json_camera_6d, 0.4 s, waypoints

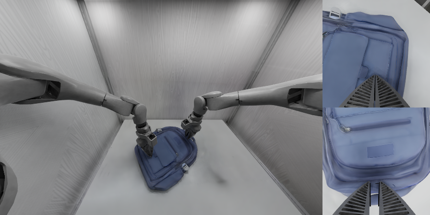R 206 226 705, -7 77 63, -41 -60 69, 18. L -73 312 596, 14 90 41, -71 38 -59, 0. Base. Camera 675, 0 -84 -55
{"right": {"position": [0.206, 0.226, 0.705], "rotation": [-0.909, 0.213, -0.359, -0.412, -0.598, 0.688], "gripper": 0.018}, "left": {"position": [-0.073, 0.312, 0.596], "rotation": [0.688, 0.204, -0.696, -0.711, 0.381, -0.591], "gripper": 0.000}, "base": [0.000, 0.000, 0.000]}

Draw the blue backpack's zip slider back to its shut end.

{"right": {"position": [0.216, 0.240, 0.688], "rotation": [-0.929, 0.174, -0.326, -0.363, -0.598, 0.715], "gripper": 0.018}, "left": {"position": [-0.075, 0.317, 0.598], "rotation": [0.689, 0.206, -0.695, -0.711, 0.377, -0.593], "gripper": 0.000}, "base": [0.000, 0.000, -0.001]}
